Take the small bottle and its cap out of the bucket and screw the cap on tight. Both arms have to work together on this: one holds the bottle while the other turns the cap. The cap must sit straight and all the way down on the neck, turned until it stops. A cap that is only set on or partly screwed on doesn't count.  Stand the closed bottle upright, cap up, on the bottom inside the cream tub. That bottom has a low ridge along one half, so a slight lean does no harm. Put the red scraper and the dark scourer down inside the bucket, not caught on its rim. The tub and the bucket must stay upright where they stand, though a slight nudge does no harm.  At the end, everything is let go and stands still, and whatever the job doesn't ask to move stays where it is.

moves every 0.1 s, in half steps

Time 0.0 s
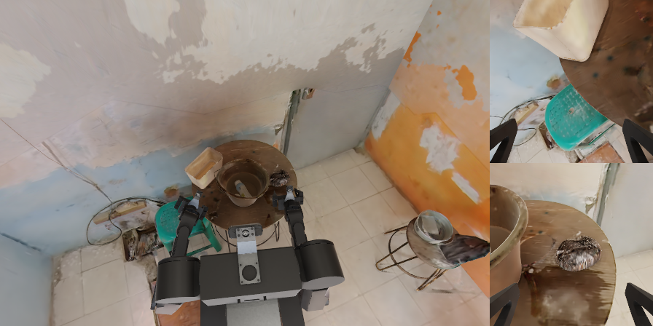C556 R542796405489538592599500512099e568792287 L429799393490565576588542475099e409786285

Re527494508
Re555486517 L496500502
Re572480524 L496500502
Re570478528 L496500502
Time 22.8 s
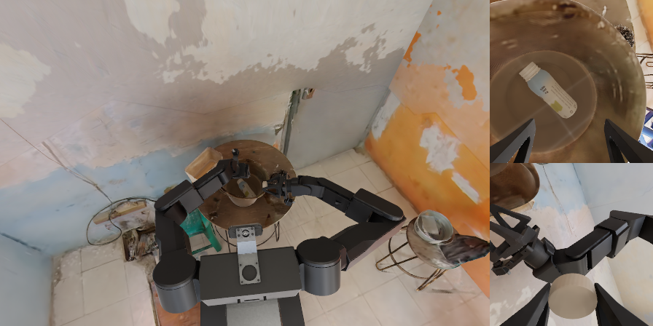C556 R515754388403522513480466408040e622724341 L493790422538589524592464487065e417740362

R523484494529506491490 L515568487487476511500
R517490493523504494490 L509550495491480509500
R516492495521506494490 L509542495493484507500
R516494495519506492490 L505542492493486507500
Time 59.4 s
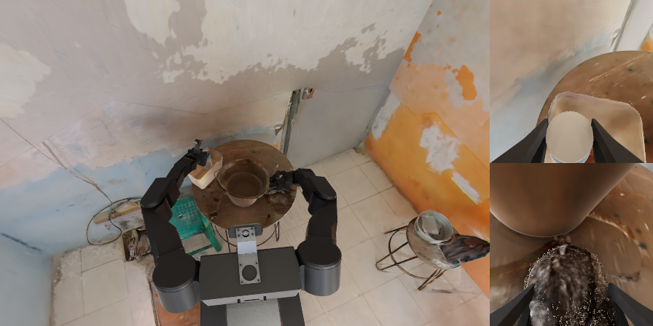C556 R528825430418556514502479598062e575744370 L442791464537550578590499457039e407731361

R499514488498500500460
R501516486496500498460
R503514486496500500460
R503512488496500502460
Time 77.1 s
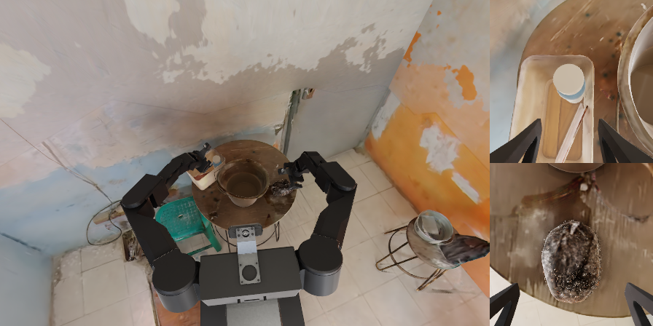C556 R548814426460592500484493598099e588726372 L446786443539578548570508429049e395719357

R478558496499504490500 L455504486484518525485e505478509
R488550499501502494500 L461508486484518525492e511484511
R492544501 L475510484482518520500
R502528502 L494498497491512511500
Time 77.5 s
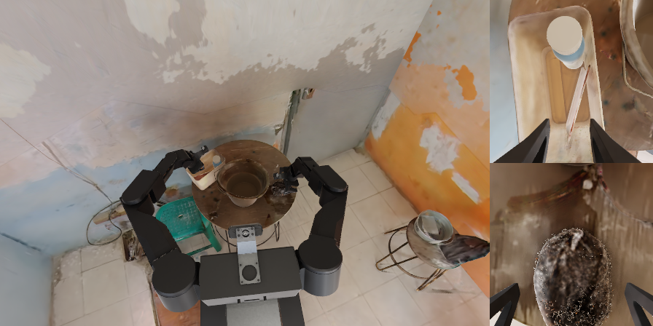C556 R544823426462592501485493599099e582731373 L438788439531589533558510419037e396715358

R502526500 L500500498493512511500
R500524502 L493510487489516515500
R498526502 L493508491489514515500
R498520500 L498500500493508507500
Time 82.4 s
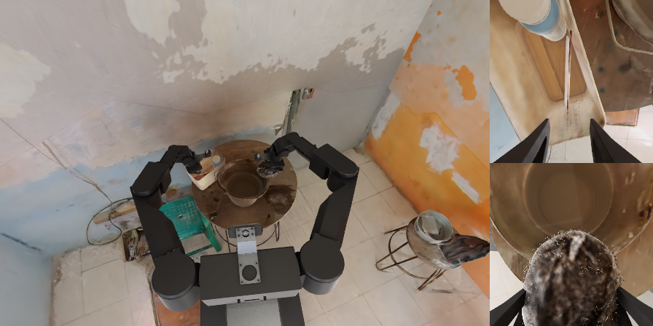C556 R522777425470596501481493598071e585707376 L434792434517598513539506408037e405711364

R424484501504496498490
R438482498504494500490
R444482499502494500490
R446484503
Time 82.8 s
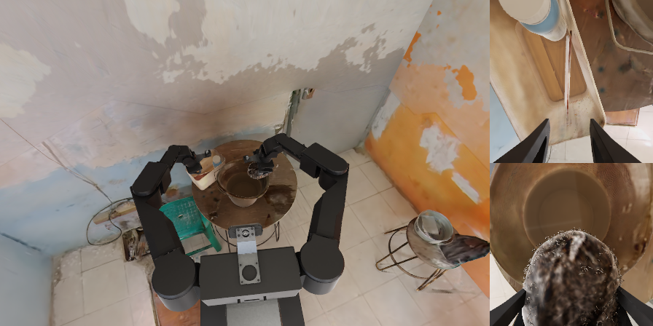C556 R510777424472596500478493597071e577707379 L434792434517598513539506408037e405711364

R425484505
R442482501504496500490
R453496504
R453510508504500498490
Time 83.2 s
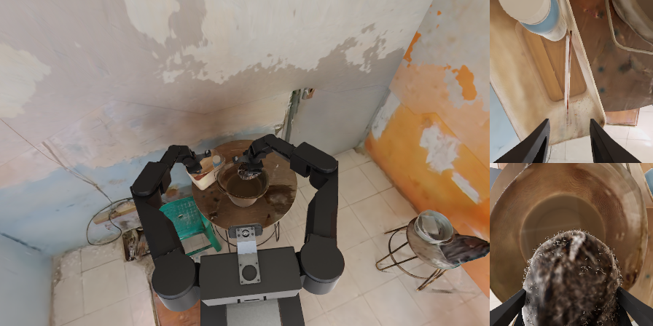C556 R499776423471596501477492597071e569707382 L434792434517598513539506408037e405711364

R453514506
R458534496504498498490 L500506500500500500494
R482562498 L502510500500500500494
R495570491500502498490 L504514500
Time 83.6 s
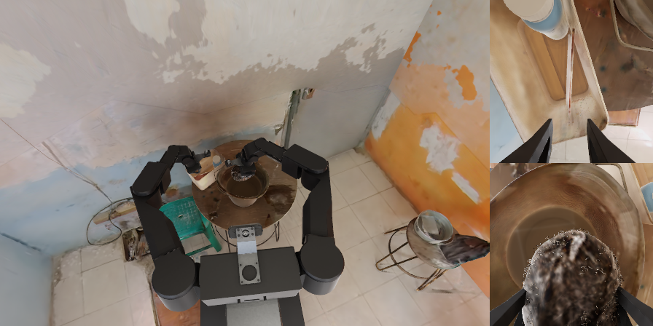C556 R491784424473596505476488596071e561711383 L433792435517598514539507408032e405712364

R501572494 L508524501500502502500
R493568493502500498490 L514530501500504502500
R496574496504502496490 L518538500500506502500
R501556492 L512534495
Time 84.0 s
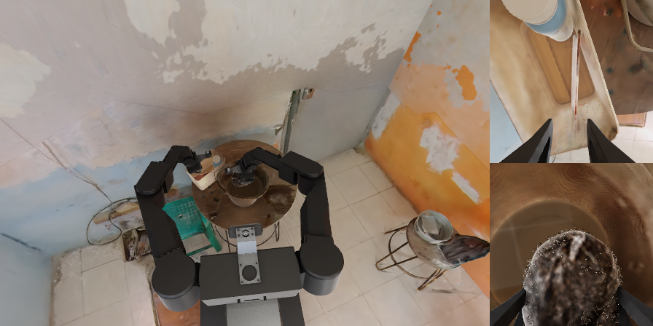C556 R490797424474596508477486596071e558719382 L433795436515598516537510408032e408713366

R503554492 L513532493
R500560502504502498490 L510534497498502500500
R500576498 L512540497498504502500
R501558488 L515532493
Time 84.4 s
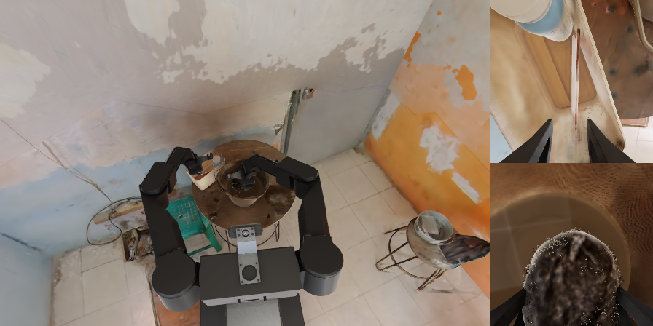C556 R489808424474596510477484596071e555724382 L434799437514598516536510407032e411715367

R502550496500502498490 L510528495
R503544508 L506526497
R504548502502502498490 L507528495
R505548494 L511528493
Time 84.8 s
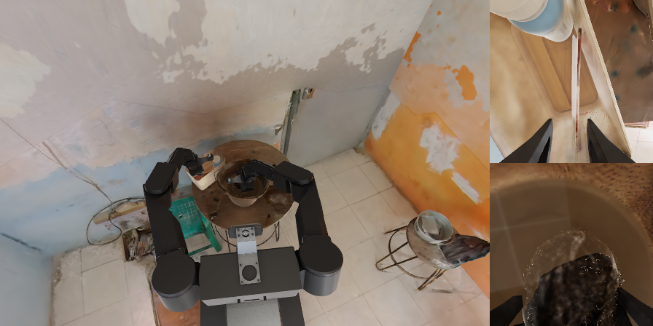C556 R489817424475596512478483596070e552728381 L434802438514598516536510407032e414716368

R502536496 L510526495
R502526504 L509524495
R501520506 L509522493
R504520502 L507520493
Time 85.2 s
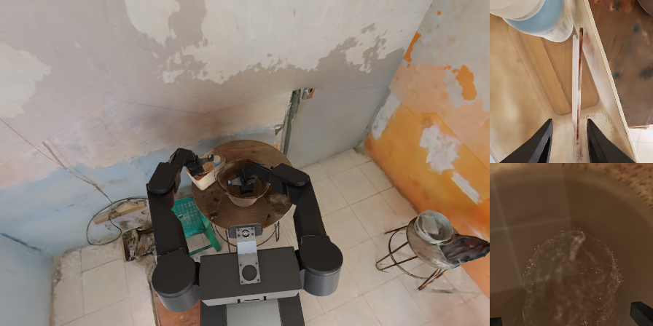C556 R489822424475596511478483596070e548731380 L434804438514598516536510407032e417717369

R504520502 L509520493
R506516501 L511520493
R502516500 L511520493
R502516502 L511522493
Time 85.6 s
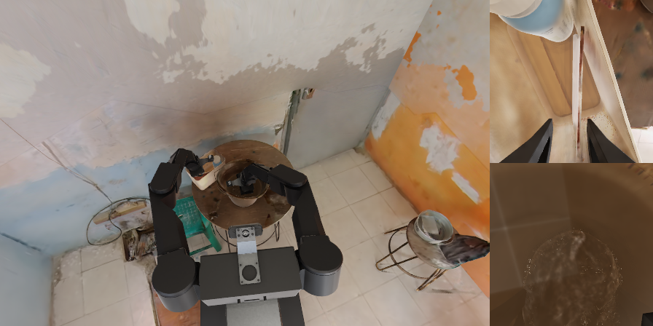C556 R489825425475596512478483596070e546732380 L434805438514598516536510407032e418718369

R502514500 L511518493
R502508498 L511516493
R504504498 L511514493
R504504498 L509514493
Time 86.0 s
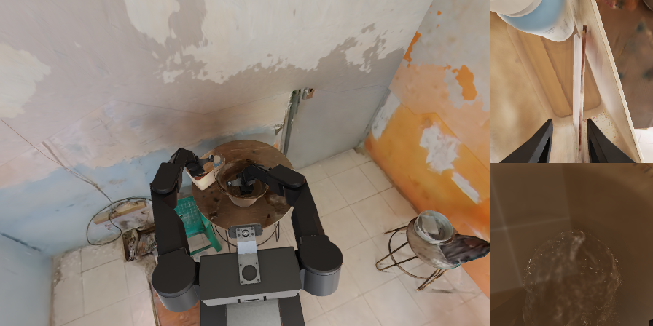C556 R489826425475596512478483596070e545733379 L434806439514598516536510407032e419719369

R504504498 L511514491
R504504500 L511514491
R504504500 L511510493
L506504497
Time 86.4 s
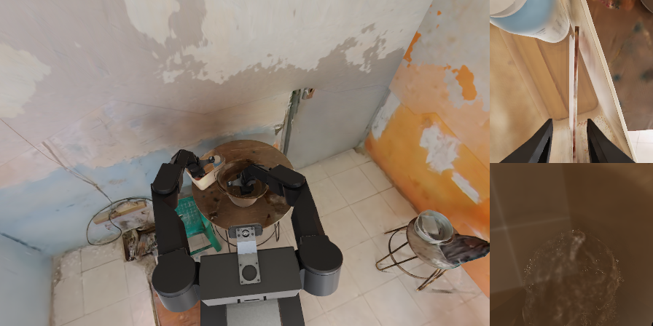C556 R489826425475596512478483596070e545733379 L435807438514598515536509407032e420719369

L504500498
hold
hold
R498500498500500500520 L502500498500500500468
R500500498500500500520 L502500500500500500468
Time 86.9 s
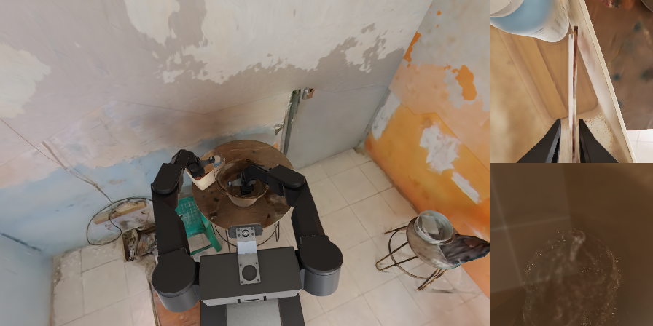C556 R490826425475596512478483596079e545733379 L435807437514598515536509407009e420719369

R498500498500500500518 L502500500500500500484
hold
hold
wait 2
R500490500 L498494500
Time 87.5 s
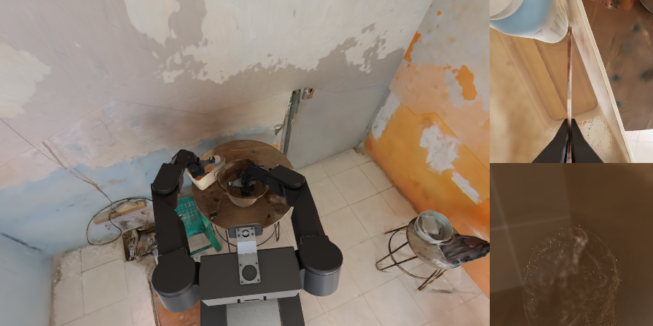C556 R490827425476596512478483596089e545733379 L435807437514598515535509407002e420719369

R500484500 L498486500
R498462500 L498470502
R506444505 L492454503
R503414510 L487424507
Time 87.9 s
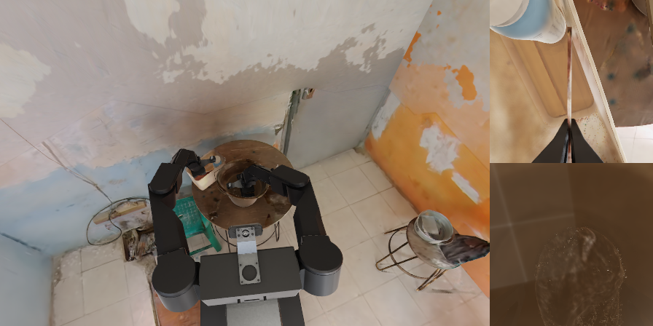C556 R491823421478597509478486597089e550731380 L436804436513598513536508407002e416717369

R497390516504498504500 L487406509
R489374513505496507500 L485388511
R489372507505498507500 L489380509
R494370503504498504500 L495376508
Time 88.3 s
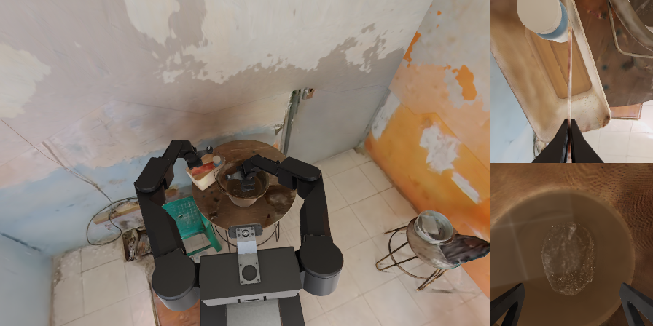C556 R491803421478597509478486597089e559722382 L435784437513598513536507407002e408708366

R494368503504498504500 L499374506e460454480
R505378507505500507500 L514386497502500496498e467464483
R520390504503502508500 L535396493499496490498
R544424502499506508500 L543422488496498498498
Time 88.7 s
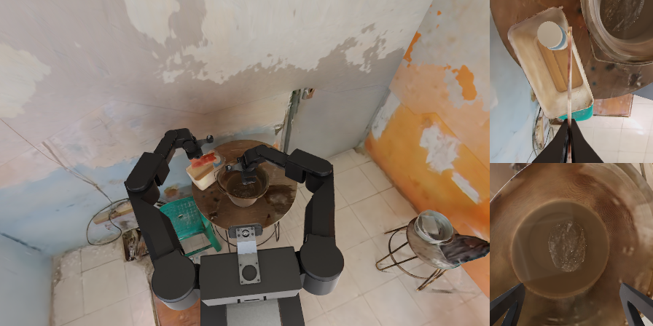C556 R493784420475596509480486597089e568713381 L440764436515598510538504408002e404701364

R556444503499508510500 L553440487496498496498
R556458501497508510500 L554458483495500493498
R562464502497508510500 L560470481495500493498
R564468502497510510500 L570474482494498495498
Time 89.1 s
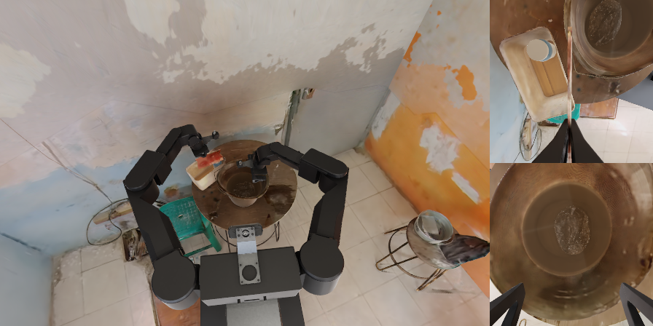C556 R505779419471595507486489598089e581711378 L448759432518598505543497410002e405698364

R570468500497510512500 L582478479493500493498e527474512
R572472500497510512500 L588482478493502493498e535472515
R570474498497512512500 L574490480492500499498
R571476496495512512500 L579498475491498493498
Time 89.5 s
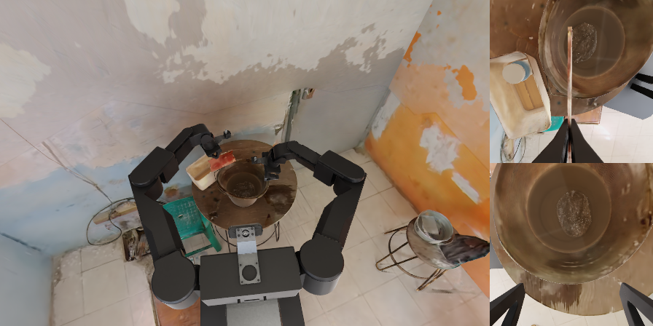C556 R520775419464593506495492600089e593710372 L464756428524597499546488412002e410696366

R542480498497506508500 L550500484
R544484500497508506500 L550502480494502497498e527484510
R551482494495508510500 L558506479488496495498e533484513
R573482496495510512500 L568506476490500499498
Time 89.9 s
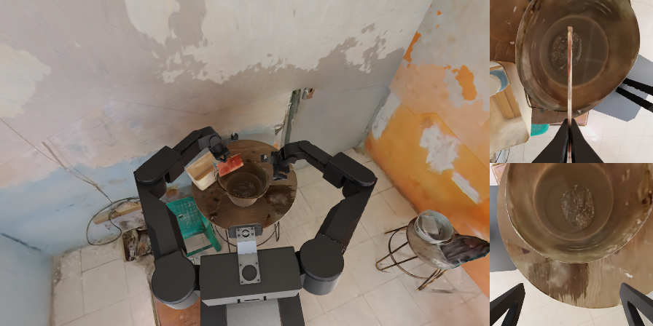C556 R529773417460591504499495600089e601708367 L474759424526596492549480415002e414696368

R586484500495514510500 L572514480491498493498
R576486499493514511500 L562536481489498493498
R552492501495510508500 L539538485490498495498
R538496505498510504500 L523552492492496495498e525522510
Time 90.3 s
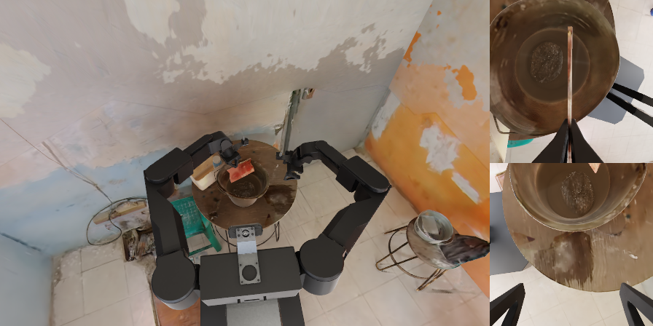C556 R541771416455589503505499600089e609707361 L484764420530594486548473417002e420699371

R522494502500506504500 L508558505492494495498e521524508
R520492502500504504500 L495568508492494501498
R518494502 L502576504492492497498
R510496505 L502578502492494495498
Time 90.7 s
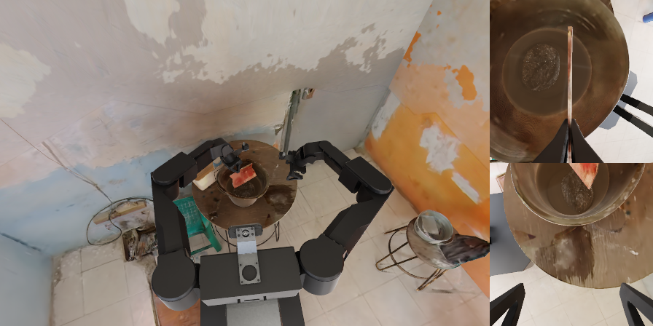C556 R544771416455589504507499600089e610707359 L486778420535592482550465421002e424706372

R504496504 L498576504492494497498
R504496504 L495548508496494500498
R504496504 L497548508496494500498
R504496504 L499558508496494500498
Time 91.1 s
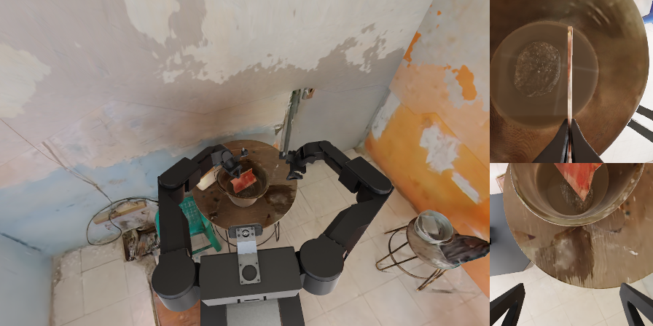C556 R544771416454589504507499600089e610707359 L486789420538590479551461424002e428715372

R504496504 L501568506494494499498
R504498502 L502568498494496499498
R504498500 L498552504
L495540506
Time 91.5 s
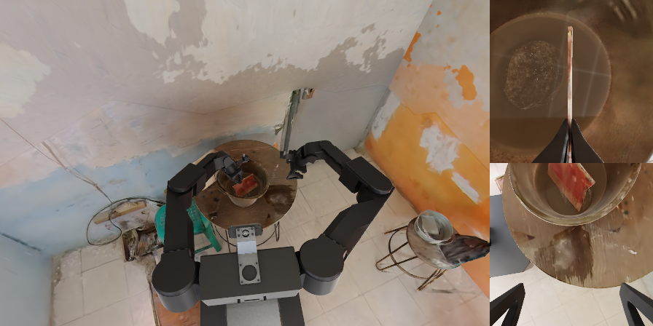C556 R545770416454589504508499600089e611707359 L488800419540589476552457426002e434722372

L495528506500498502498
L500526500
L502522502
L500520500
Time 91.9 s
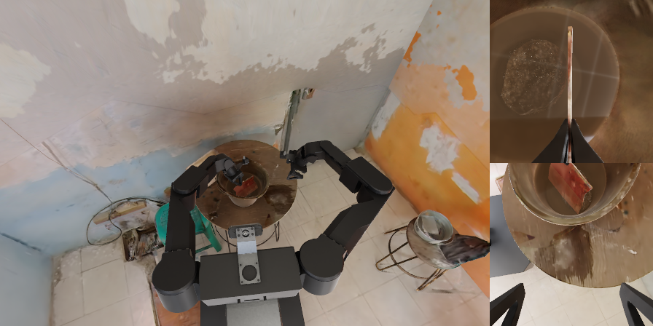C556 R545770416454589504508499600089e611707359 L488804418540588476552456426002e436725372

L498520502
L498518500
L500518500
L502518498
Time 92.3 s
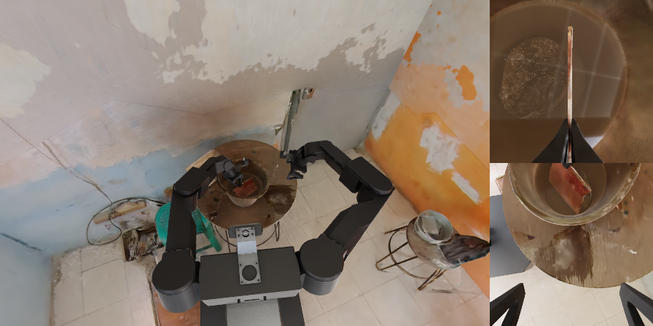C556 R545770416454589504508499600089e611707359 L488808418540589476552457427002e437727372

L504514498
L504508498
L504504498
L506502499
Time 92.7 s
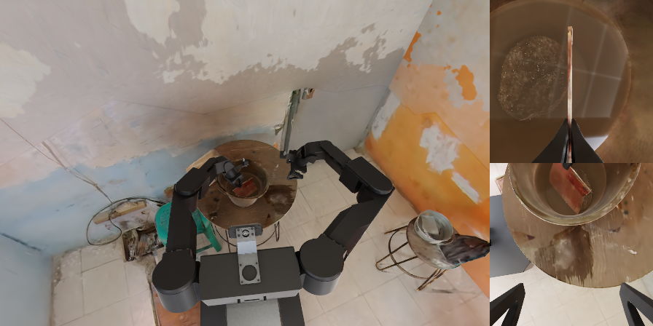C556 R545770416454589504508499600089e611707359 L488809418540589477553457427002e438728372

L506502499
L506502499
L506502501
L504500498
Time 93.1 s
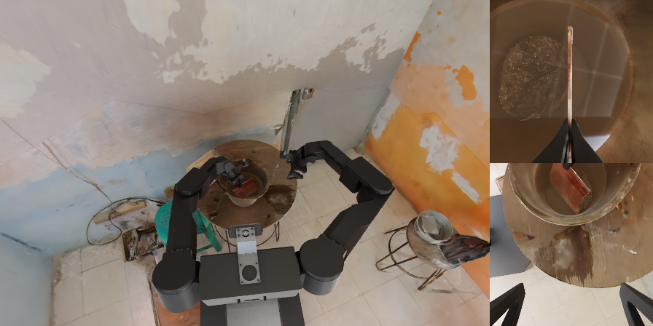C556 R545770416454589504508499600089e611707359 L488809418539589477553458426002e439728372

L504500498
hold
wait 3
L502500498500500500538
L502500498500500500538
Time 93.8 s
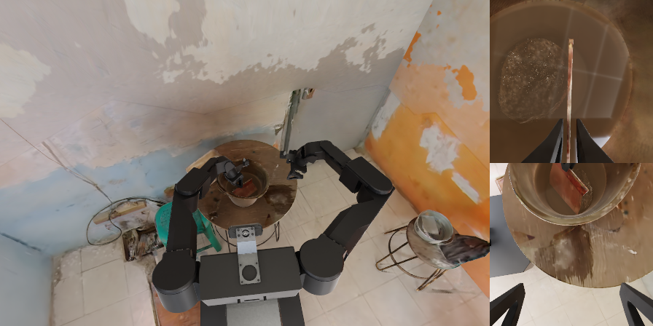C556 R545770416454589504508499600089e611707359 L489809418540589477552457426022e439728372

L498500498500500500527
L492500501500498502507
L490500503
L490500505
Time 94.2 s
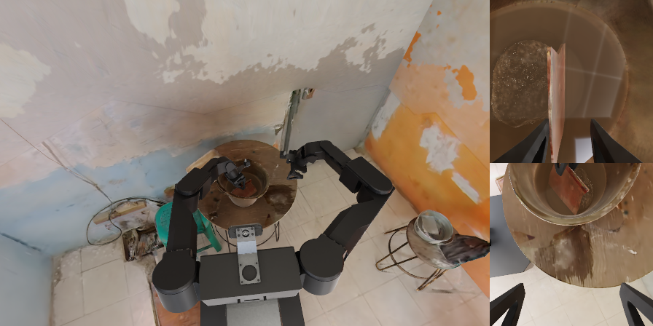C556 R545770416454589504508499600089e611707359 L490809418540589477552457426038e439728372

L490500505
L489492507
L490486505
L488466505
L485448509
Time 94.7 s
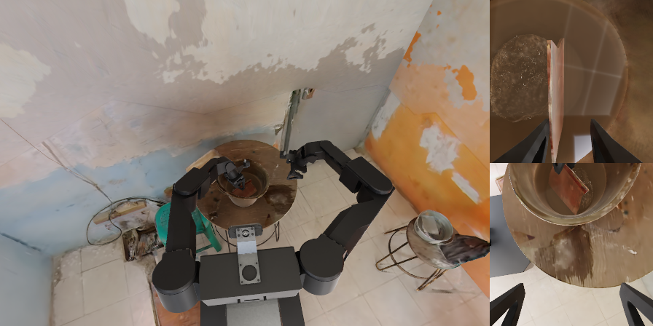C556 R545770416454589504508499600089e611707359 L488807417538589476553457427038e436726372

L489418513
L495404512
L496392504502502496500
L496390502504502496500
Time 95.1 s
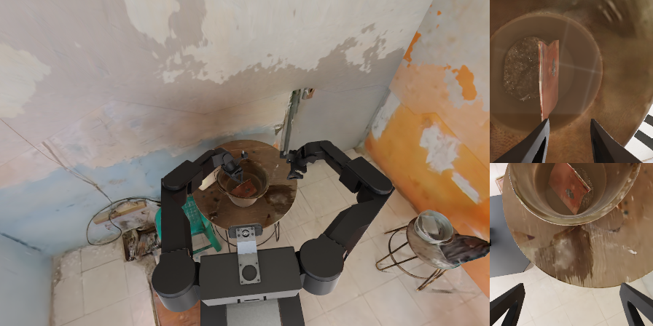C556 R545770416454589504508499600089e611707359 L486790418538590477554458427038e427716372

L481398492512502499500
L469410485516502501500
L450432473522504504500e407452468
L444452471528502504500e405464461
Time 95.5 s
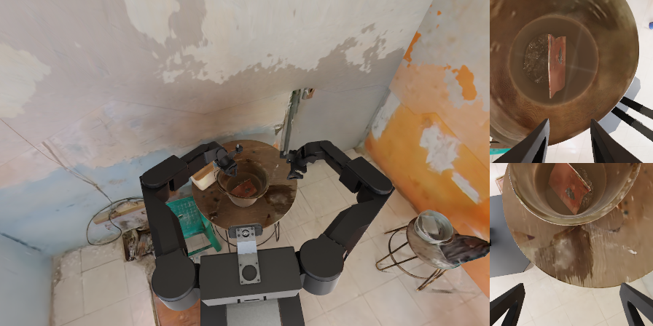C556 R545770416454589504508499600089e611707359 L480777418535593488556469423038e415705369

L463464469518502500500
L459468466518504506500
L458468474524502506500
L454468470520502504500
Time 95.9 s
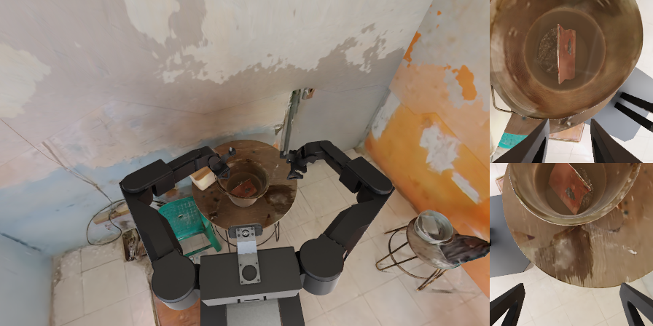C556 R545770416454589504508499600089e611707359 L470771412532595504557484419038e400700362

L468480481510502503500
L479484484510502503500
L481484488512500503500
L471482483510500503500
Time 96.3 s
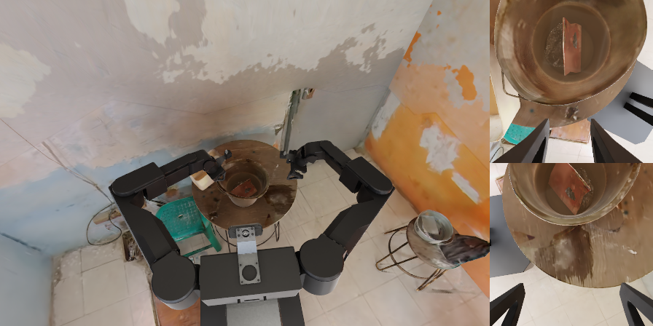C556 R545770416454589504508499600089e611707359 L466768409530595510556491418038e394698358

L471486491510500503500e470498477
L481486492508500501500e476500482
L489486493506498499500
L487492491504500500500
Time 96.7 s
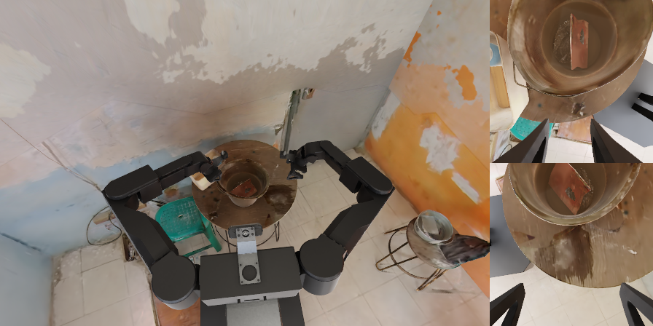C556 R545770416454589504508499600089e611707359 L463766408529594515557496418038e390697354

L485492493506500501500
L480492494506498503500
L485492493
L492492499
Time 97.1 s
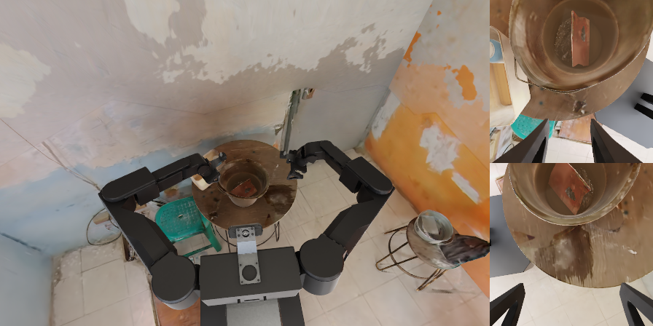C556 R545770416454589504508499600089e611707359 L461766407529594517557498418038e388697353

L496492502
L496492504
L494492503
L494492503
L496494502
L496496500
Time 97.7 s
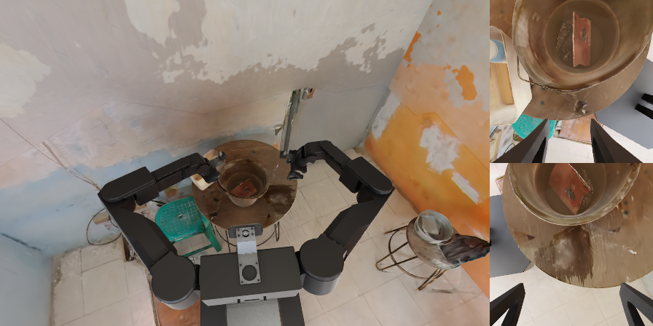C556 R545770416454589504508499600089e611707359 L460765407528594518557499418038e388696352

hold
hold
hold
hold
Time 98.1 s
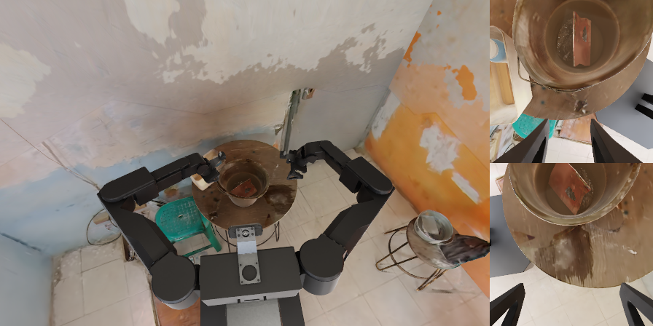C556 R545770416454589504508499600089e611707359 L460765407528594518557499418038e388696352

hold
hold
hold
hold
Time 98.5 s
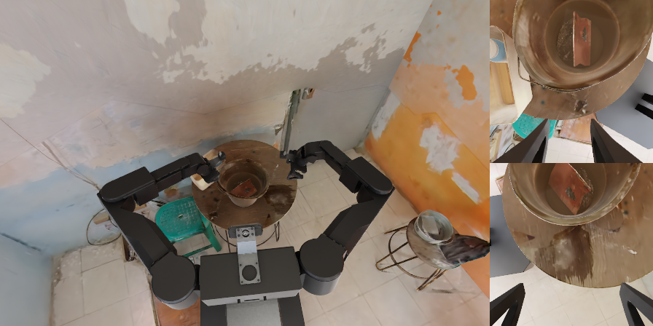C556 R545770416454589504508499600089e611707359 L460765407528594518557499418038e388696352

hold
hold
hold
hold
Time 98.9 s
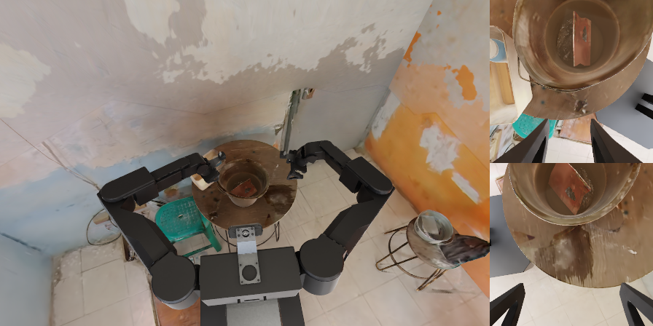C556 R545770416454589504508499600089e611707359 L460765407528594518557499418038e388696352

done
